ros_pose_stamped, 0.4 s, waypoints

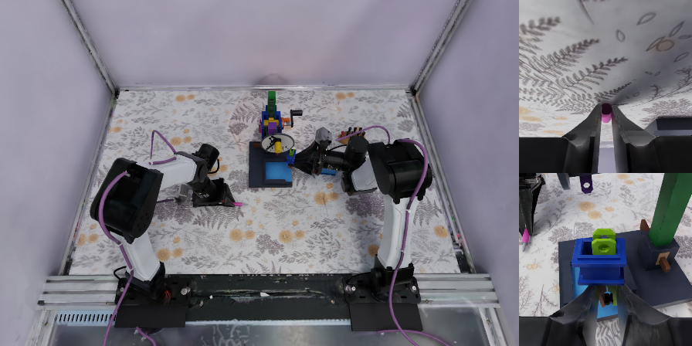R 377 -86 81, 21 98 -1, 98 -21 1, 18. L 263 114 12, -1 -27 -96, 100 -4 0, 10. Camera -192 20 958, 51 0 -86, -1 -100 0
right_pose: {position: {x: 0.3770, y: -0.0862, z: 0.0807}, orientation: {x: -0.551, y: -0.449, z: -0.550, w: 0.438}}
right_gripper: {position: 0.0181}
left_pose: {position: {x: 0.2634, y: 0.1135, z: 0.0123}, orientation: {x: 0.714, y: 0.687, z: -0.101, w: 0.095}}
left_gripper: {position: 0.0104}

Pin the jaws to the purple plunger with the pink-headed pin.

right_pose: {position: {x: 0.3781, y: -0.0619, z: 0.0794}, orientation: {x: -0.537, y: -0.465, z: -0.540, w: 0.451}}
right_gripper: {position: 0.0059}
left_pose: {position: {x: 0.2666, y: 0.1131, z: 0.0526}, orientation: {x: 0.715, y: 0.685, z: -0.094, w: 0.101}}
left_gripper: {position: 0.0005}
